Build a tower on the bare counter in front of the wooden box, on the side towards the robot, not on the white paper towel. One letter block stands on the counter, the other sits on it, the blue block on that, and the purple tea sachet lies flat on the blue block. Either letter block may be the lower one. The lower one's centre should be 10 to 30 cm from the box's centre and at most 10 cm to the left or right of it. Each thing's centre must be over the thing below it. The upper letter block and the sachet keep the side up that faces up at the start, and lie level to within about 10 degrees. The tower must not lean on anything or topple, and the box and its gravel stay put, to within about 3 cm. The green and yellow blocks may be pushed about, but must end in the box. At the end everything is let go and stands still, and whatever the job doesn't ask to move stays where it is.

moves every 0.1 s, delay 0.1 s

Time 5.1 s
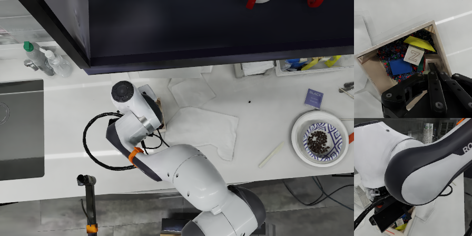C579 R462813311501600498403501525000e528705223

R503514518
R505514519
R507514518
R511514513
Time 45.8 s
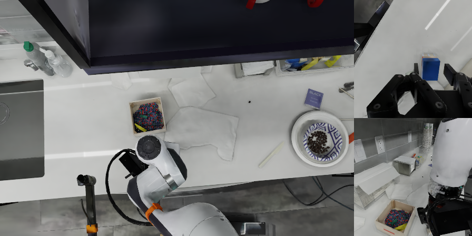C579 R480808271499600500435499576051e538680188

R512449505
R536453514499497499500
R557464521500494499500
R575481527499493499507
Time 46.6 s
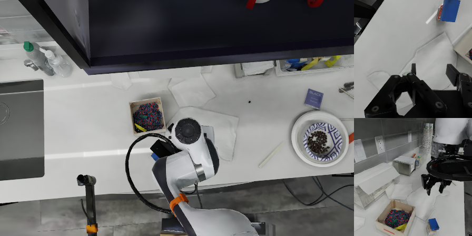C579 R510793283499600502428498569060e545677180

R580502527498491499500
R580502529498491499506
R580502532498491499500
R580503535498491499507
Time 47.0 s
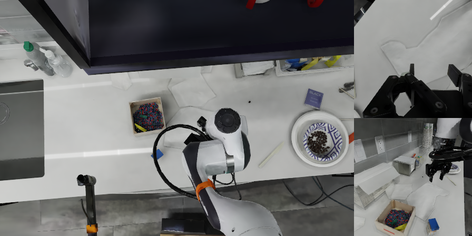C579 R535793289499600502422498563066e549677181

R581505537498491499500
R582506538497491499505
R582507539497491499500
R582507540496491499506
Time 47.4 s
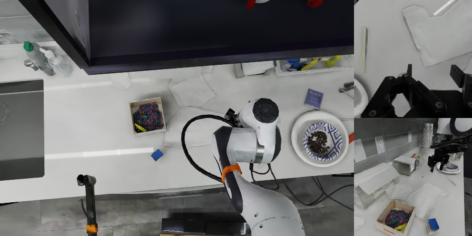C579 R560792297499600503417497556072e553679186

R582508540496491499500
R582508541496491500506
R583509541496491500500
R584509542497491500505
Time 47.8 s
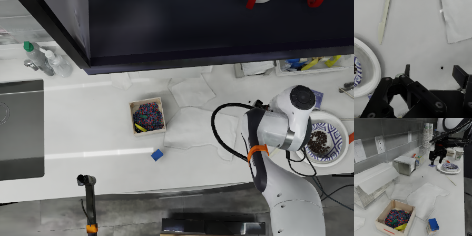C579 R585792306499600503413498549079e558682196

R585510542497491499500
R585511542496491499505
R584512542496491499500
R580519542496492500505
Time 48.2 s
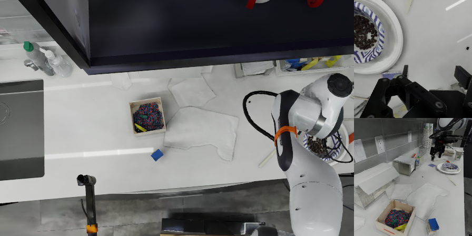C579 R610792314499600503409498541084e566689207

R576526540496493500500
R564539535496495500500
R554549531497497499500
R539550526497498499500
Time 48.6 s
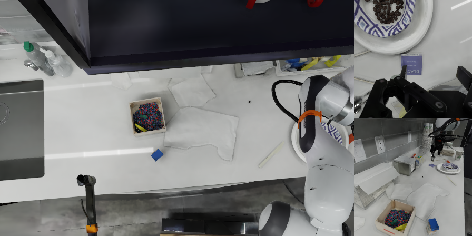C579 R632796322499600503406498535088e576700217

R528546521497499499500
R517532516497499499500
R510520512
R506511508
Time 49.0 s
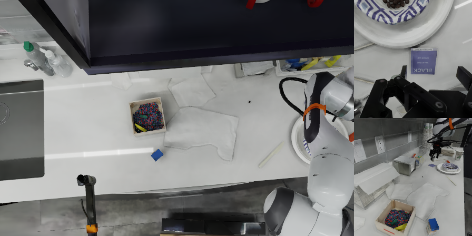C579 R639806326499600502406498534088e581710224

R504507505
R502508503
R503509502
R503508502
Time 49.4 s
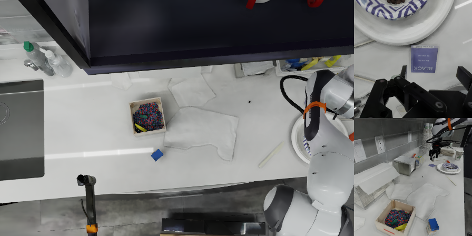C579 R640806327499600501406498534088e582712225

R503506501
R502502500
R501499499
R500497498
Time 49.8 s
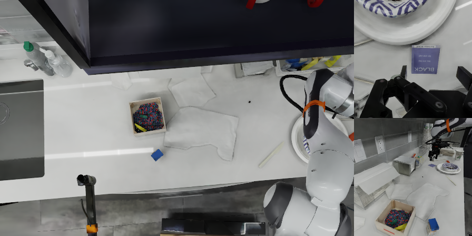C579 R641809328499600500406499534088e583715227

R500497498
R500498497
R500498497
R500499497
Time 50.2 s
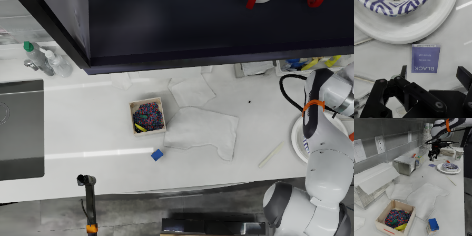C579 R641809328499600500406499533088e582715227

R499499497
R499499497
R499499498
R498499498
R498499498
R498499498
R498499498
R498500498
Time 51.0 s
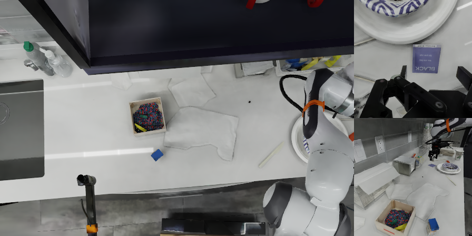C579 R641809328500600500406500533088e582715227

hold
hold
hold
hold
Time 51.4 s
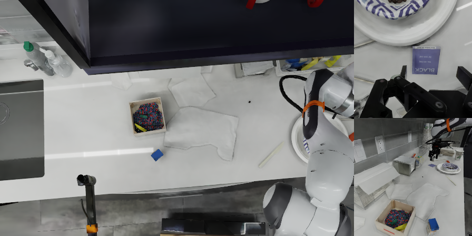C579 R641809327500600499406500534088e582714226

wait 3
R503507503
R504514505
R505522506
R507529509
R507533509
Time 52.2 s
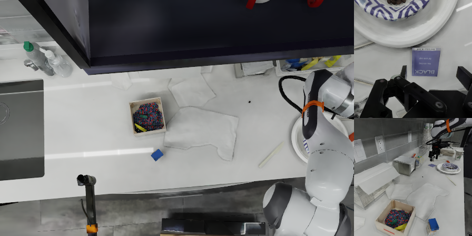C579 R640811327499600499406500534088e582715227

R507534509
R506533509
R506530509
R505526508
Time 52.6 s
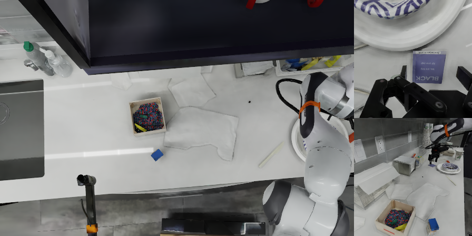C579 R641819327500600498406500534088e583718228

R505523508
R504517507
R504512506
R503508506
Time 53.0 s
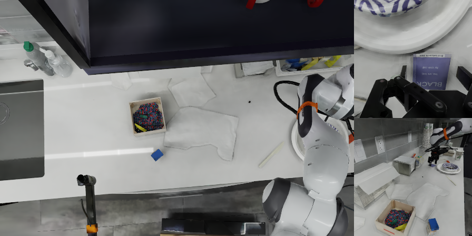C579 R641824327500600498406501534088e583720230

R503505506
R503505506
R503505506
R504505506502501501487
R504504506502501501487
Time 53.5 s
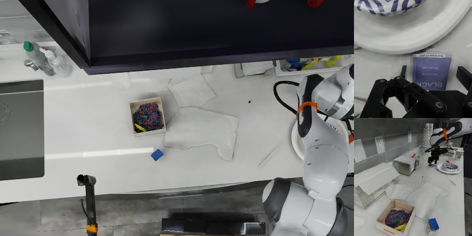C579 R641824327500600498406500534087e584721230

R503504505502501501460
R503504505501501501460
R502503504501500500460
R501502504501500500460
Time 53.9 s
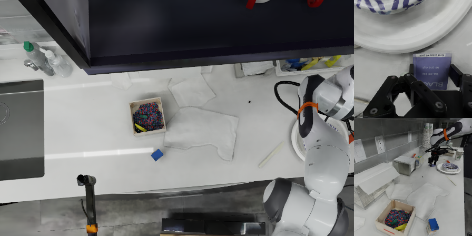C579 R642824328500600500406500534065e584721229

R501503502500500500460
R500502502500500500460
R500502501500500500460
R500502500
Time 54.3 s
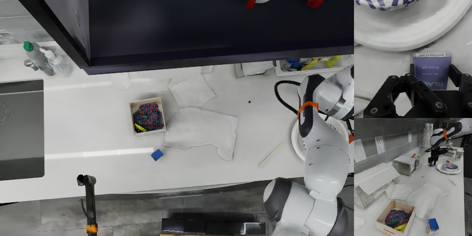C579 R642824329500600500406500534064e584721230

R499502500
R499502500
R499493500
R499485499
R499465499
R499446498
